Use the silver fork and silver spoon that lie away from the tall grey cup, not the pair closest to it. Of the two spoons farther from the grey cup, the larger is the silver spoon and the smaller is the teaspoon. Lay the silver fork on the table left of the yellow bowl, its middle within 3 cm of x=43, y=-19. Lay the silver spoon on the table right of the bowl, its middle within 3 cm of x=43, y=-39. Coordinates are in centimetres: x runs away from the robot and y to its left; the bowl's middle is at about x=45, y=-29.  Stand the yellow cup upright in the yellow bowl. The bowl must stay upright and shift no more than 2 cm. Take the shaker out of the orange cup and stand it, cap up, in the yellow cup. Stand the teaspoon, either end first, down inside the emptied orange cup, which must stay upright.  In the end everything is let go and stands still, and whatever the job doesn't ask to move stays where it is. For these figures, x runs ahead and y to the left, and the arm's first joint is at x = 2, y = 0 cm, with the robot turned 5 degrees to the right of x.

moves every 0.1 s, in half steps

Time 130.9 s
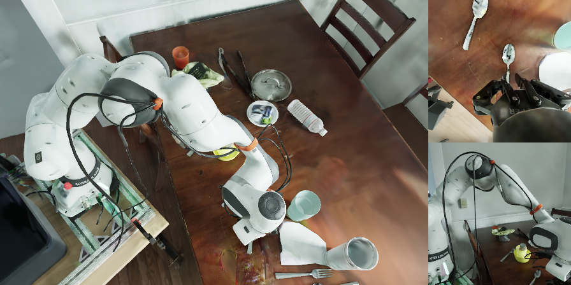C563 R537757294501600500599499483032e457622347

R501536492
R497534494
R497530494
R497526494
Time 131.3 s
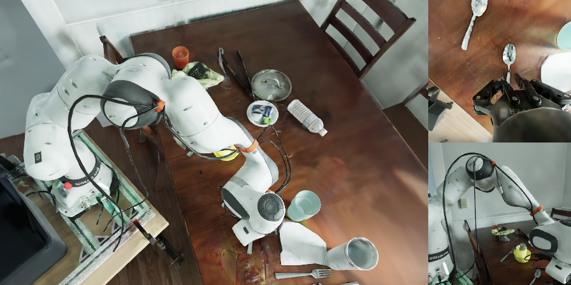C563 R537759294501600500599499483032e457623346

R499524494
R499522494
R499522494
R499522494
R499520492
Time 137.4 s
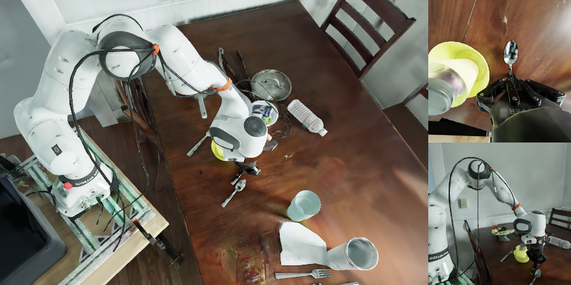C563 R530762353500600500577500437009e444620375

R498496500
R498496500
R498496500
R498496502
R498496502
R498496502
R498496502
R498496502
R498496502
R498496502
R498498502
R496498500
hold
R496500500
R496500500
R496500500500500502524
R496500498500500502524
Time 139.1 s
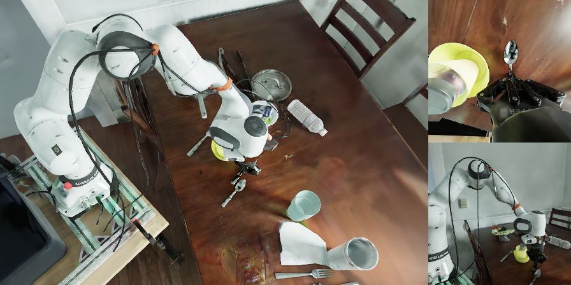C563 R530762353500600500577500436014e444619375

R491478495500500502524
R485456491500500502515
R480414486500500502506
R474380481
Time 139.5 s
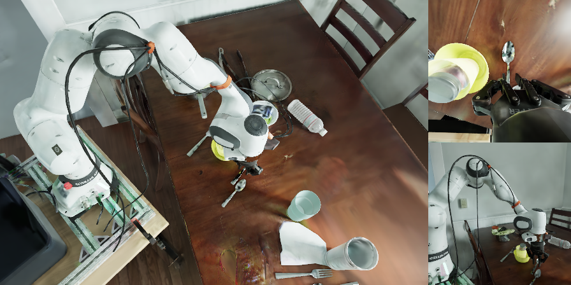C563 R531756352501600501577500436034e441615373

R466346479
R460328480
R448334465508498497500
R438346448515500490500
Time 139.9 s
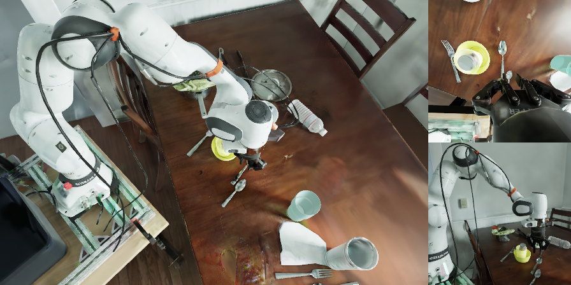C563 R529732347503600501577498436034e430602366

R423408413534500478500
R415462396547500469500
R429496415539498470500
R437518416537498468500
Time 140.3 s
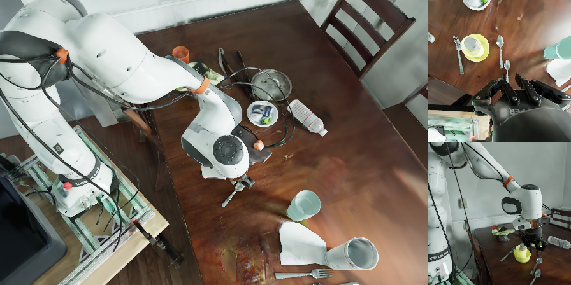C563 R519725332516596522575502434034e420592349

R460518446525496471500
R465530435529496469500
R476526442521498474500
R491564453520498476500
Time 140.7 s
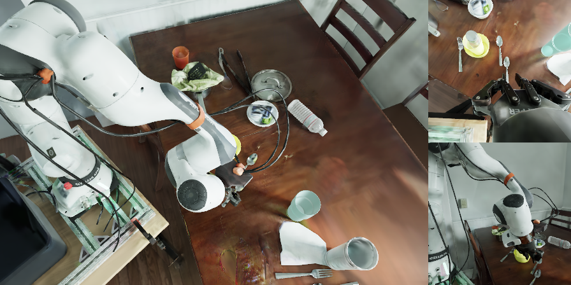C563 R513728324530588537575502434034e420591343

R508604465516496480500
R518630484507496489500
R523646492498494498500
R530634497492494503500
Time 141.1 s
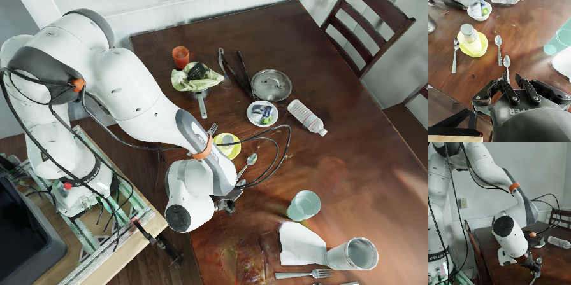C563 R513741323537582544575502433034e431597345

R532618501492494503500
R530594495492496503500
R527576489494496501500
R522560484494496499500
